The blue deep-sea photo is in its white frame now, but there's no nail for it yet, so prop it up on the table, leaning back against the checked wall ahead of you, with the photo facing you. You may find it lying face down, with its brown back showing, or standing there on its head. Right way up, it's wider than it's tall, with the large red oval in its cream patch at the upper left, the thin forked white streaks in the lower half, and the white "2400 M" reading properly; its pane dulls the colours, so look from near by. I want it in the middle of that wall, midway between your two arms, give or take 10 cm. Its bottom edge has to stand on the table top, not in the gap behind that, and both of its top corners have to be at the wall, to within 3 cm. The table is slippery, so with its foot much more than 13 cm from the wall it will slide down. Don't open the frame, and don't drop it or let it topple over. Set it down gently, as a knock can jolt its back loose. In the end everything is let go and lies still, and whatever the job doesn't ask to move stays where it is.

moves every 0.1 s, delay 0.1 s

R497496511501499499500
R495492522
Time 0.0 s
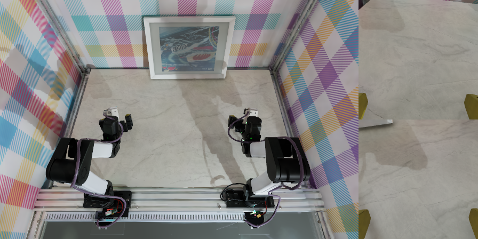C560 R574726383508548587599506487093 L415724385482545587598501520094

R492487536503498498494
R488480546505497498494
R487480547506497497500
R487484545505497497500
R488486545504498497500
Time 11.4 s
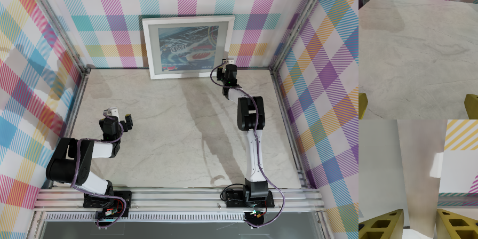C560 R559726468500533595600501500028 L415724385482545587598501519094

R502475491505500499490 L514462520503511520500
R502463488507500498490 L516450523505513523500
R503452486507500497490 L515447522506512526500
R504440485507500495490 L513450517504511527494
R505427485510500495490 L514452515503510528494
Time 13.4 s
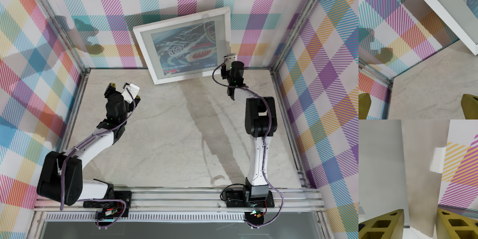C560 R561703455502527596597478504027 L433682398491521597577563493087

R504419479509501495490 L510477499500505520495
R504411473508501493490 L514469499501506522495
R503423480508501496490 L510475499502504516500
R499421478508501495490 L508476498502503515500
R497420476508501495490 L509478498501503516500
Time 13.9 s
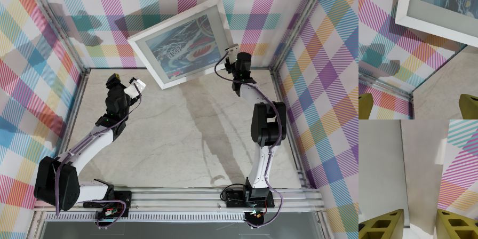C560 R563683448504524597591458506027 L437670397494515599561579492083

R496419476508501495490 L511478498501503516500
R495429482508501498490 L507483498501502511500
R492429484509501498490 L505486498501502509500
R491430483508501499490 L505487498500502510500
R493437485508501501490 L506489499500502508500
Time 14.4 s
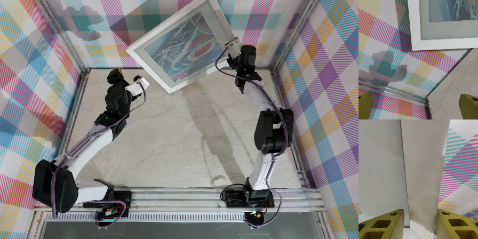C560 R562668442506523597582444508027 L440662397495512599548587492083

R493432481509501499490 L507485498501502508500
R491428479509501498490 L507484498501502508500
R489422476509502496490 L508481497502502510500
R491432480509502499490 L506486498501501507500
R495443483509502504490 L503492499501501505500
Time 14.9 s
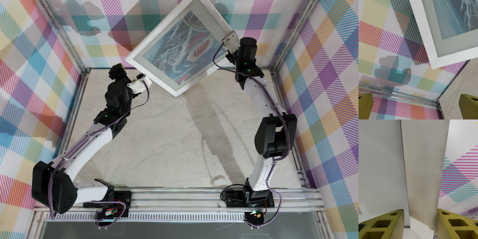C560 R558655438508522597572431510027 L443655396496509600538592493083

R495442481509502503490 L504491499501501506495
R492434478510502500490 L507487498501501508495
R487425474510502497490 L509480497502502509500
R490433476510502500490 L507484498502501506500
R486430473511502497490 L507483497502501508500
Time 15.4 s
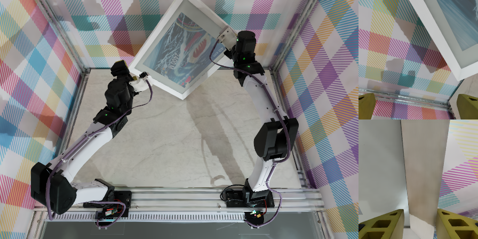C560 R553644434509521597557419512027 L446648395498505600529596495078

R484425469512502495490 L510480496502501511500
R488431473512502498490 L509484497501501509500
R485433471512502497490 L509483498502501509500
R483433470513502497490 L508487499501501509500
R487436472513503500490 L508491500500501508500
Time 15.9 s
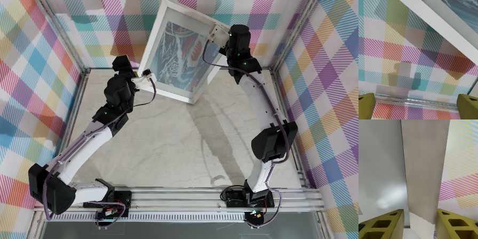C560 R546636430510520598539409515027 L449641393498502600519598498078

R482438471514503498490 L510490501500501508500
R477439469515503497490 L512491502500501508500
R485441473516503502490 L511497503499501507500
R481444472517503501490 L512499505499500507500
R480445471518503500490 L514502507498500508500
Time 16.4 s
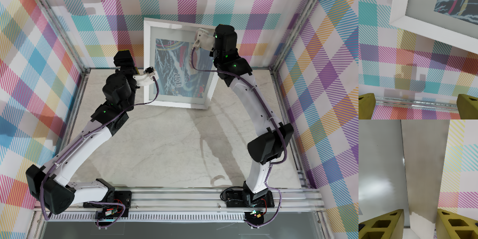C560 R534632424510519598512402517027 L452633391500498600512599502078

R488446474518505504490 L514504508498500507500
R483454474519504504490 L518503510498500507500
R482460475520503505490 L521504511498500507500
R482468477518503503490 L524503511498501507500
R490481484514504504490 L522507511498501506500
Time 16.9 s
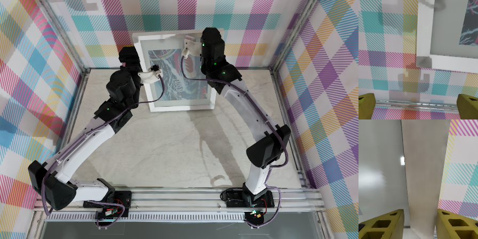C560 R522628416510509599494401510027 L458628391501496600504600504078

R498492491511505505490 L518509512498500505500
R505500495508505506490 L516511512497500504500
R505503497506505505490 L515511512498500503500
R504504497504504504490 L513510510
R503505497503503504490 L512511510
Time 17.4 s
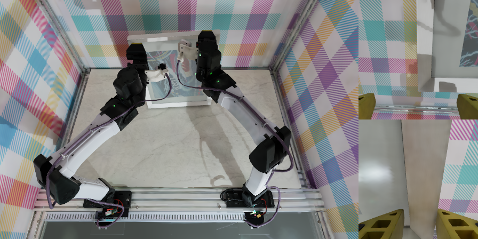C560 R520629415511501599496400502028 L461628392501496600500600504078

R502507497502503503490 L511511510
R502509498501503503490 L511510510
R501511499500503502490 L511510510
R500512499500503502490 L512509510
R500511499 L511509509
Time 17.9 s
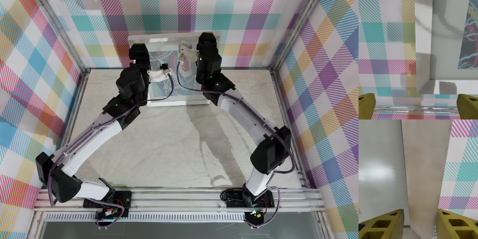C560 R521630415512498599497400499028 L463628393500496600499600504078

R500510499 L509508509
R499509499 L508508508
R499509499 L508508508
R499509499 L508509508
R499509499 L507507507
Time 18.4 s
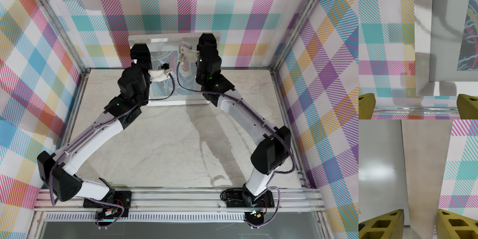C560 R521631414512497599498400498028 L464629394500497600499600503078

R499508499 L504503504
R499507500 L502498501
R498506500 L501495500
R498505500 L501496500
R497505501 L501498500
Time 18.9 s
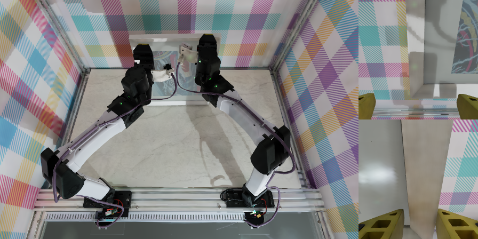C560 R521631414515498599499400498028 L465631395501498600498600502078

R497504501
R497504501
R497504501
R497504501
R497504501
R498504501
R498504501
R499504501
R498504500
R498503500
R499503500
R499503501
R499503501
R498503500 L497501506
R499503500 L495501513499499501500
R499503501 L493502524
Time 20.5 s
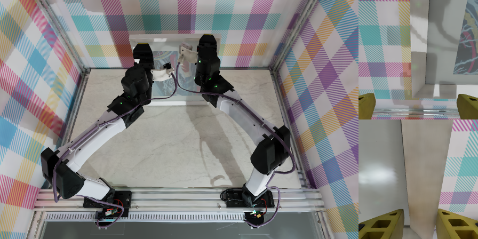C560 R522632414515498599499400498028 L466630396501497600499600503078

R499503501 L491503533
R499503501 L492505526
R499503500 L495505523
R499502500 L497504520
R499503501 L496501522
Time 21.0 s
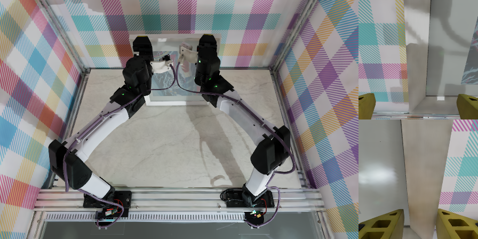C560 R522632414515498599499400498028 L464630405499497600499600503078

R499503500 L496504518
R499502500 L497505516
R499502500 L498505513498501502500
R499502500 L497504513
R499502501 L497505512
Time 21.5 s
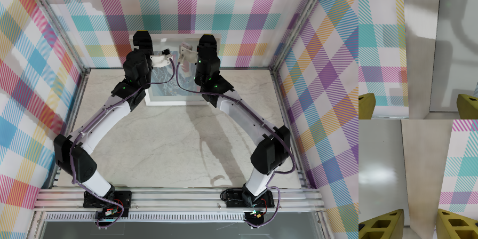C560 R522632414515498599499400498028 L463630412499496600500600504078

R499502501 L496506510497501502500
R499502500 L496507510497501502500
R499502500 L496508511497500502500
R499502500 L497509511496500502500
R499502501 L497511509496500502500
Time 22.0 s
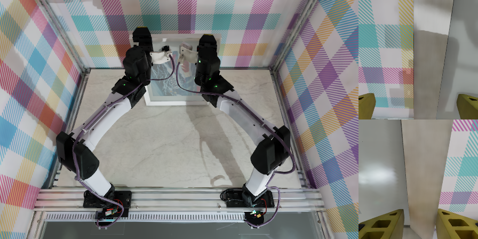C560 R522632414515498599499400498028 L463628414500495600500600505078

R499502501 L497511508496500502500
R498502501 L496511507497500502500
R498502501 L496511507497500502500
R498502501 L496512507497500502500
R498502501 L496511507497500502500
R498502501 L496511506497500502500
R498502501 L496511506497500502500
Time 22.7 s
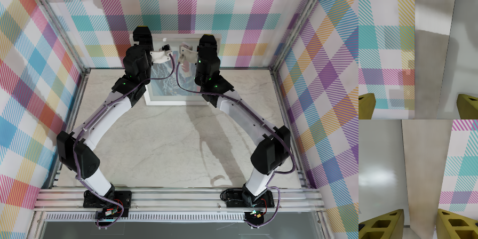C560 R522632414516498599499400498028 L464628415501496600500600504078

R498502501 L497511505497499502500
R498502501 L497511504497499502500
R498502501 L497510504497498502500
R498502501 L497509502497498502500
R498502501 L497508502497499502500
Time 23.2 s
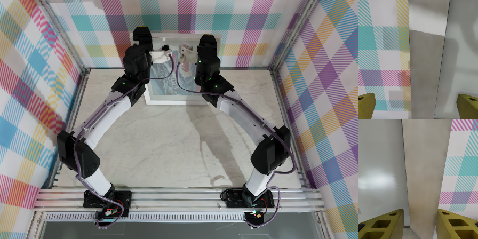C560 R522632414516498599499400498028 L463629416501496600499600504078

R498502501 L498507501497499501500
R498502501 L498506501
R498502501 L499503500
R498502501
R498502501
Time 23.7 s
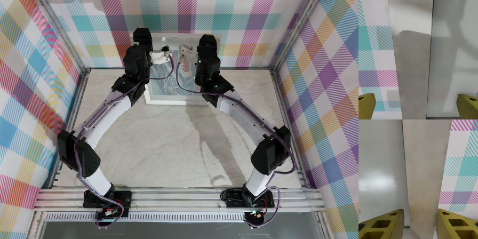C560 R522632414516498599499400498028 L463632416501499600498600501078

R498501501 L501498499
R498501501 L501497499
R498501501 L501497499
R498501501 L501497499501500500480
R498501501 L501497500501500500480
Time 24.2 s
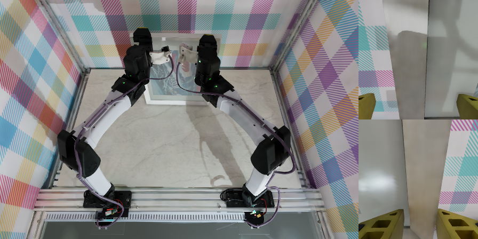C560 R522632414516498599499400498028 L463632416501500600498600500073

R498502501 L500495500502500500473
R498502501 L500493500503500499483
R498502501 L500492500503500499477
R498501501 L500492501503500499485
R498502501 L500494501502500499464
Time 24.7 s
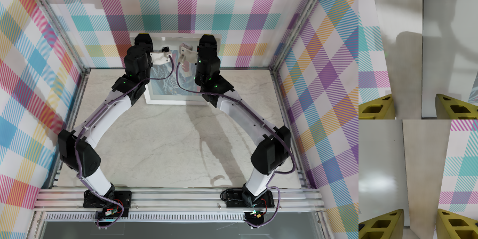C560 R522632414516498599499400498028 L463632417501500600498600500032

R498501501 L500498501501500500471
R499501501 L500498501501500500473
R499501501 L500498501501500500473
R499501501 L500498501501500500473
R498501501 L500498501
R499501501 L500498500
R499501501
R499501501 L500498500
hold
R499501501 L500498500
R499501501 L500498500
R498501501
R499501501
R499501501
R498501501
R498501501
R498501501
R499501501
R499501501
R499501501
R498501501
R498501501
R497500488499499500534
R496499476499499500534
R503498464500498502530 L499492500
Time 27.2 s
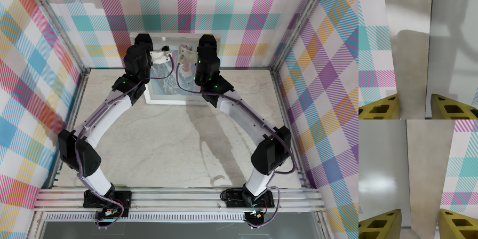C560 R520634413514501599497400501046 L463632417500499600499600501027

R519483456504500508500 L497485499
R527480457504501510500 L496480499
R540470463507502515500 L491467497499500500490
R548466466509502519500 L486454495499500498490
R551468469509502521500 L483444492500500497490
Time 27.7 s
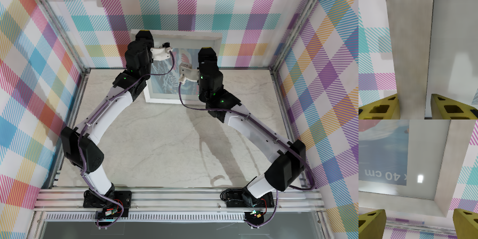C560 R521640398505509599492401509062 L463630420500502600497600498027

R554472473508502523506 L483446488502500494490
R555476476507502524506 L485450484505501489490
R554479476506501524500 L489452482507502486490
R540477482507502520500 L494453482509503485490
R537479481506501521500 L493452483510503482490
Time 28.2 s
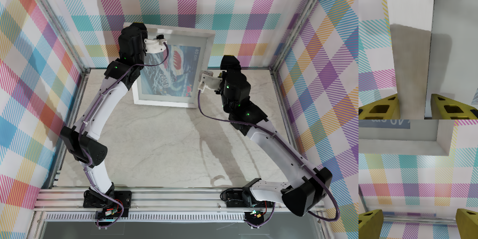C560 R538640387500512599508401512068 L457626422497511599490599489027

R538484479506500522500 L491452483511502479490
R546489474504501524500 L488451484512502477490
R537481479506502521500 L490449483513502478490
R531479477506501522507 L488447483514501476490
R530485475505500523507 L486445483515501473490
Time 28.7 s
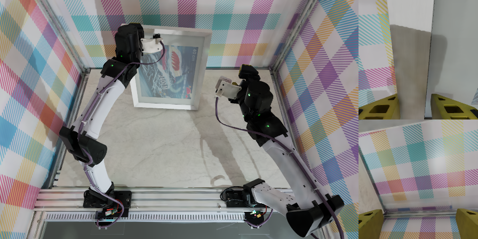C560 R548643379494517598521404518069 L454628423497514599494599485027

R532490476504501521500 L487444483515501473490
R523482483507502517500 L480447484515501467490
R512475492509503513500 L474450485516501462490
R509475498509504510500 L471457486516500457490
R512475500509506509500 L471463486516500455490
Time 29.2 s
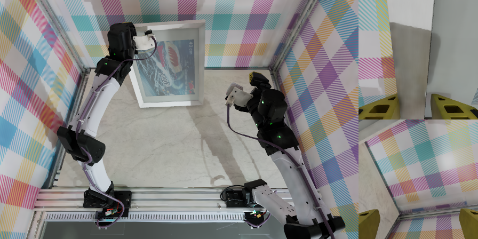C560 R553647373488521597534409524074 L445631427495518598512598483027

R513474500510506508500 L477465483518501454490
R514472500511507508500 L483474485518502451490
R512473500511506506500 L493487490517503450490
R509473500511505505500 L501498495515505450490
R507475500510504503500 L509497494513507457490
